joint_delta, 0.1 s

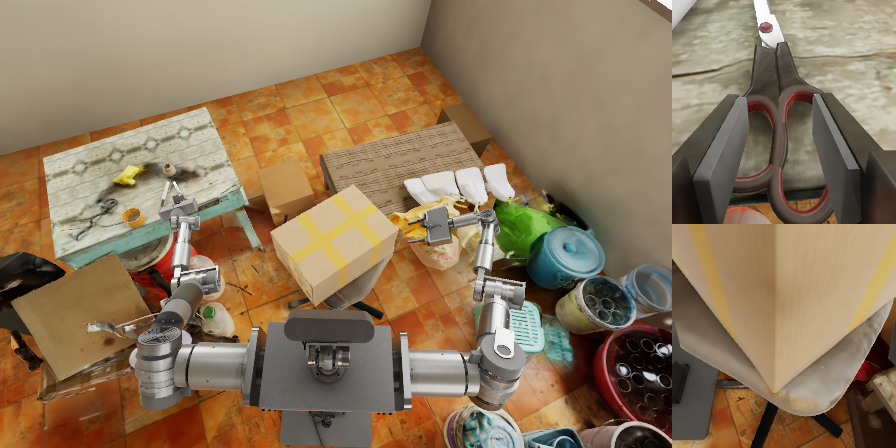R joints 151 -66 -98 -18 74 103 -108, 583 -326 151, 0 85 -52, 100 -1 -2, 79. L joints -128 -80 80 -35 16 25 -22, 756 711 43, 70 31 -64, 40 -92 0, 24. Camera -92 -6 1440, 48 0 -88, 3 -100 2

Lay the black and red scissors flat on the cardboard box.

R494498500491499497508501 L493502502521508486491498
